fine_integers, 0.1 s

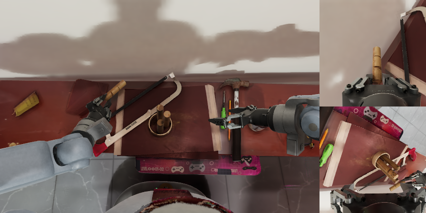R 353 -157 201, 23 67 -71, -48 71 52, 103. L 440 224 91, 78 -10 -61, -56 -56 -61, 22. Camera 109 20 993, 32 1 -95, 4 -100 0
35322,-15669,20101,-5359,25275,9182,10281,44042,22377,9122,-22364,12528,-11644,2196

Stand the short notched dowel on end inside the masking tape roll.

34336,-19618,20239,-324,26122,9703,10297,42964,20879,10276,-18849,16700,-11412,0
